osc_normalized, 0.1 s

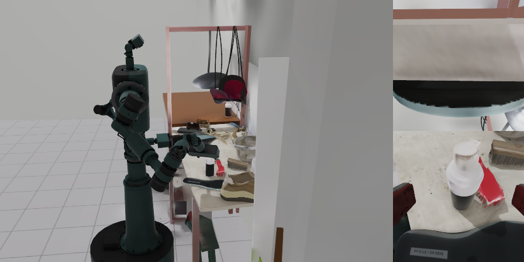R 358 -191 133, 32 70 -63, 91 -41 1, 78. L 268 364 20, 100 2 4, -2 100 1, 86. Camera 79 -1766 855, 13 93 -34, 99 -14 0

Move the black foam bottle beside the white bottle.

[-0.002, 0.001, -0.004, 0.000, 0.000, 0.000, -0.78, 0.000, 0.000, 0.000, 0.000, 0.000, 0.000, -1.00]
